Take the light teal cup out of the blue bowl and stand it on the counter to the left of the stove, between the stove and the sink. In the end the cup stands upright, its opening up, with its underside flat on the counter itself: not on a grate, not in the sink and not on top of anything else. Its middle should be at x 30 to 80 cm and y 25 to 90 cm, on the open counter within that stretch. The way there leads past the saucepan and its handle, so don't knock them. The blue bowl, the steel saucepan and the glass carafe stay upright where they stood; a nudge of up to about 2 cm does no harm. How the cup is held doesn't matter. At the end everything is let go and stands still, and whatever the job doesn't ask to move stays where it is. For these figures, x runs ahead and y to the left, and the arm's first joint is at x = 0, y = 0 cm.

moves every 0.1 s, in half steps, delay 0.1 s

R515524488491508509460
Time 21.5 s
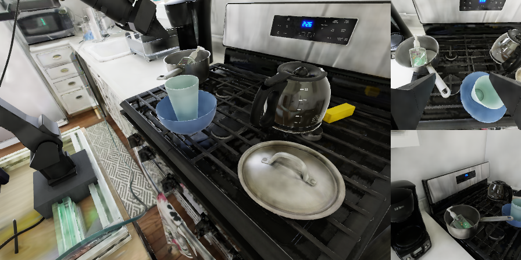C538 R476523385563565542556499417086

R529546474482516516460
R538568465474522523466
R538576465473524525488
R526564477478520521508
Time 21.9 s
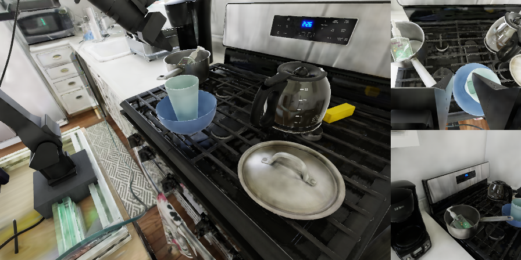C538 R481533380558577526547493412035

R513546486485514514500
R505520495495506507500
R502504500
hold
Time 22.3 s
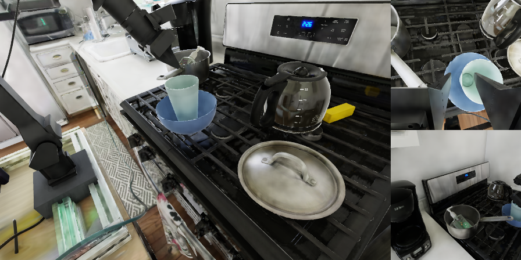C538 R483541377553584514541489409036

hold
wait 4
R504526500
R508552497
R509562495
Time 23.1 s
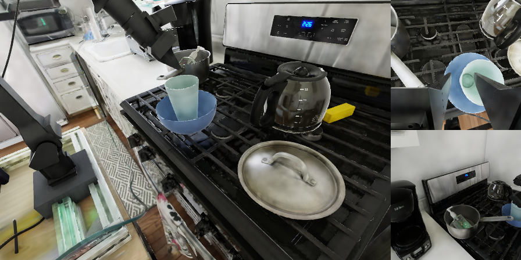C538 R484545377553584514540489409036

R510554497
R508538497
R504528498
R500512500500500500464
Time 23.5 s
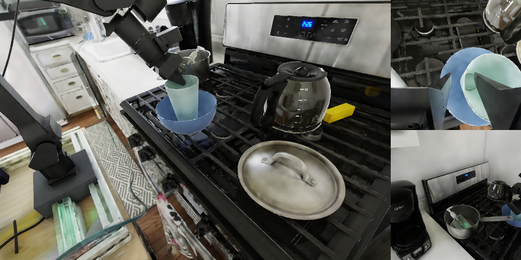C538 R485553377553584514540489409036

R500506500500500500464
R500502500500500500478
R500502498498500500495
R500500498500500500495
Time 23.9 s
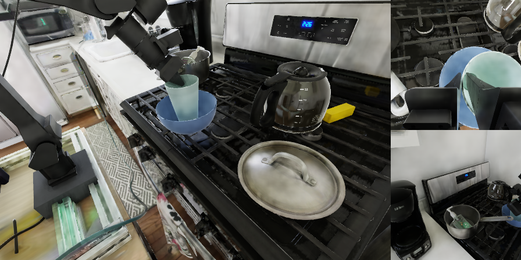C538 R485554377553584514541490409006

R500500500500500500495
R500478500
R500454500
R500422500500498498495
R500406500500494498495
R495398507500490500495
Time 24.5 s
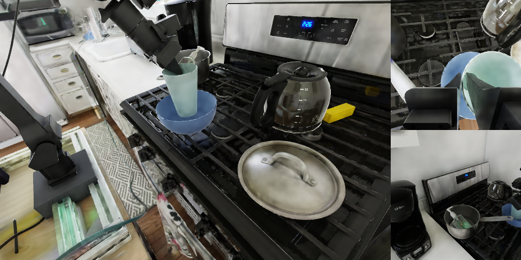C538 R486541377553583514542489410006

R491400513500488500495
R478412533500486500495
R467422548500486500495
R467454548500490500495
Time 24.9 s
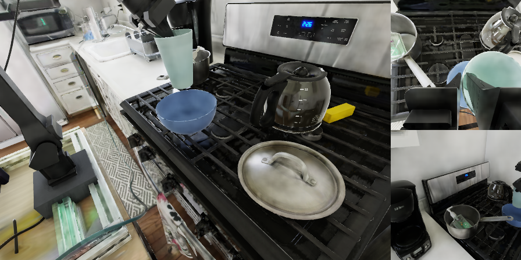C538 R482523383551584520551489414006

R474478539500494500495
R486496520
R497498506
hold
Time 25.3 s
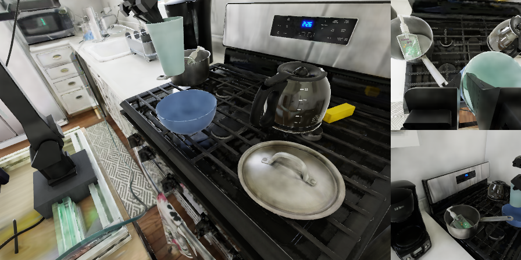C538 R478520388550584521553489416006

hold
hold
R484498520502496498495
R469500542504490496495
R442500573504484496495
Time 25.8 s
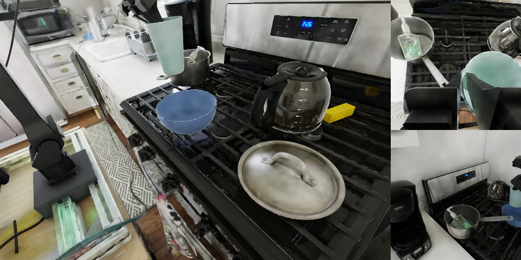C538 R477520391551583522555489417006

R428500593504480496495
R419500604504478498495
R421500604504478498495
R421498602504476498495
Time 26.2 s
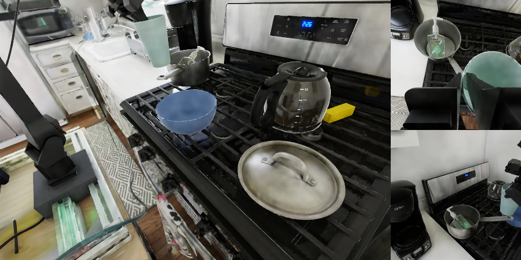C538 R461520412549581532567489426006

R421498602504476500495
R421500604504478500495
R419500604502478500495
R421508604502478500495
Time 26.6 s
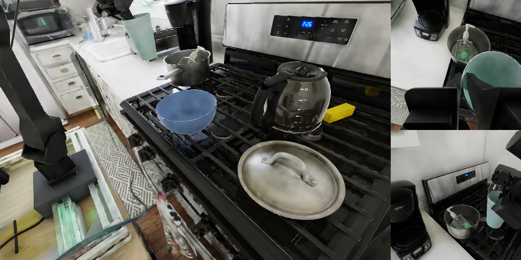C538 R445521433543580542578490438006

R423514604500478500495
R433540598500478500495
R443560595500476500495
R467590576498478500495
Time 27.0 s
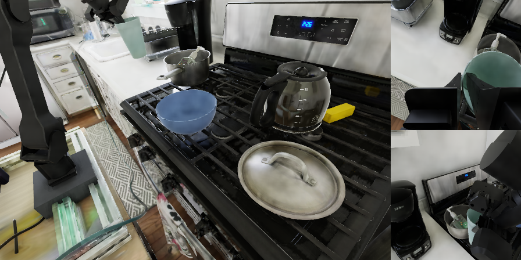C538 R432526451537580547586490449006

R481610561496476500495
R493612543496478500495
R498604534494480501495
R500584520496484500495
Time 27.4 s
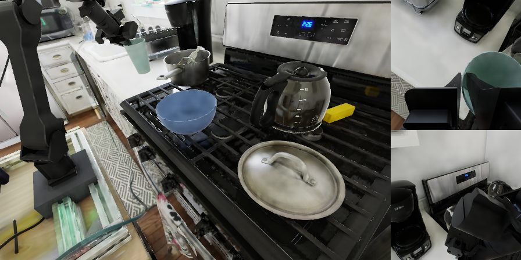C538 R429550462528582550593490465006

R499572512494488501495
R499550506494492501495
R498534502494494501495
R500516500
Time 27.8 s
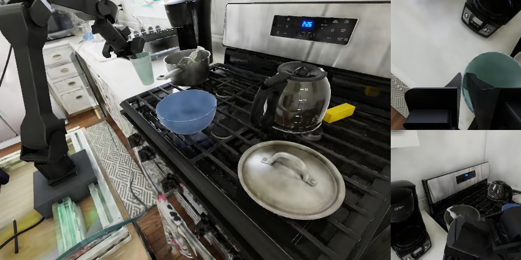C538 R429560464524584549595489471006

R500506500
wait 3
R500504500
R500508500
R500508500
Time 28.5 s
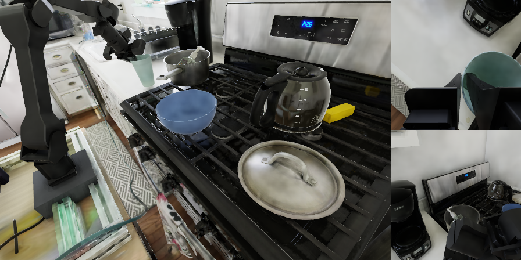C538 R429562464524584549595489472006

R500508500
R500508500
R500510498
R500510498
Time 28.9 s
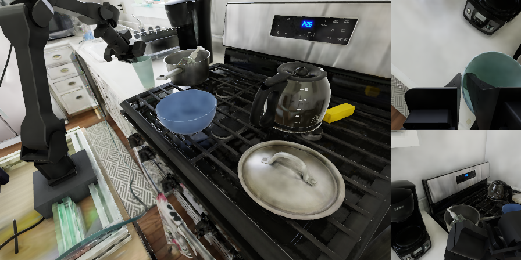C538 R429563464524584549595489472006

R500508500
R500504500
R500508500
R500512500
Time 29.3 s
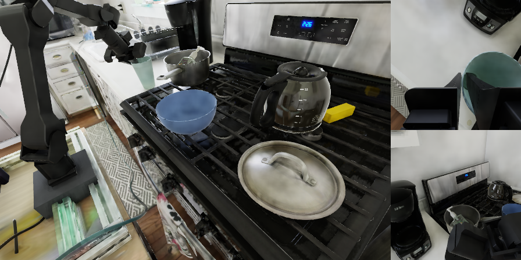C538 R429564464524584549595489472006

R500500500
R500500500
hold
hold
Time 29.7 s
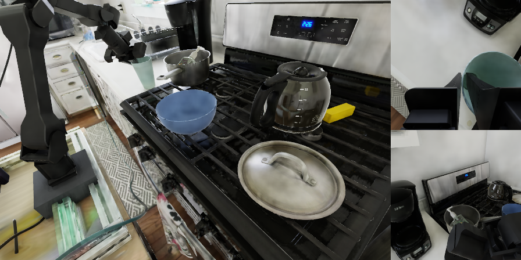C538 R429564464524584549595489472006

hold
R500502500502500500527
R500500500502500500527
R498500498500500500523
R500490498
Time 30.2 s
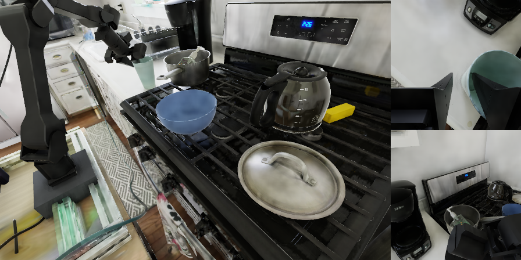C538 R429565464524584549595489472034

R497470492
R492450487
R492430481
R490424479
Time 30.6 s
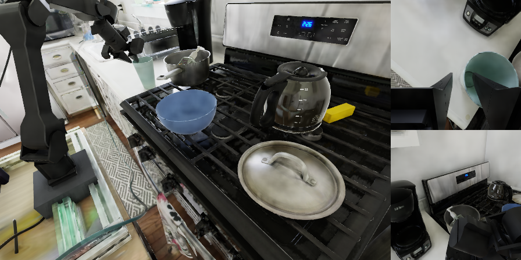C538 R428557462524584549596489473031

R492432481
R494444485
R497470492
R498488498
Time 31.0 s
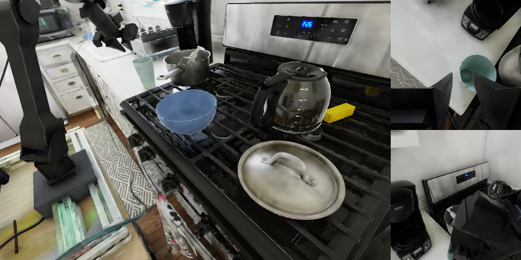C538 R426546459524584549596489473031

R500498500
hold
hold
hold
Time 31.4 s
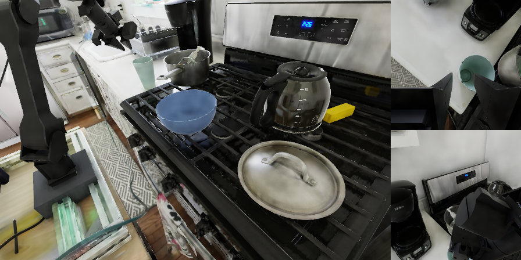C538 R426546459524584549596489473031

hold
hold
hold
hold
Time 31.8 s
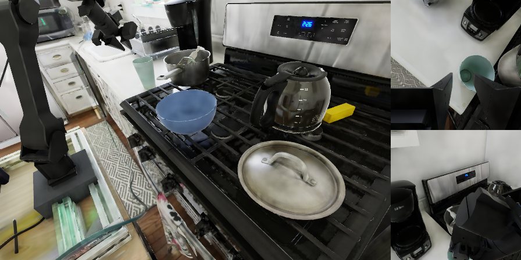C538 R426546459524584549595489472031

hold
hold
hold
hold
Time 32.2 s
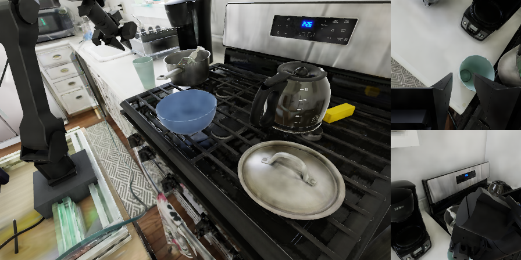C538 R426546459524584549595489472031

hold
hold
hold
hold
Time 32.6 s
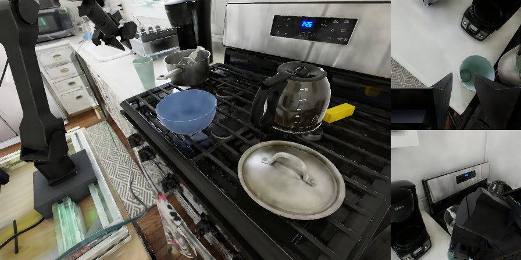C538 R426546459524584549595489472031

done
